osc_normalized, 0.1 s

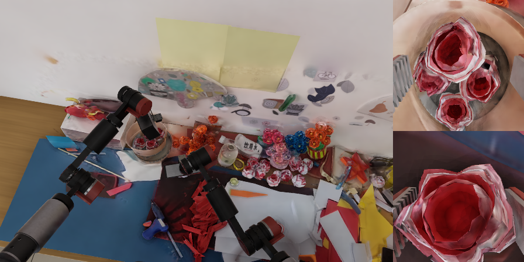R 463 41 78, 30 8 -95, 26 -96 0, 51. L 595 167 143, 10 -19 -98, -87 -49 0, 64. Camera 33 -25 1258, 46 2 -89, 8 -100 2

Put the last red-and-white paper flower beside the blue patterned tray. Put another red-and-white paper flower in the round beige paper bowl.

[-0.001, 0.002, -0.007, -0.001, 0.006, 0.005, -0.76, -0.015, 0.049, 0.067, 0.004, 0.003, 0.003, -0.82]
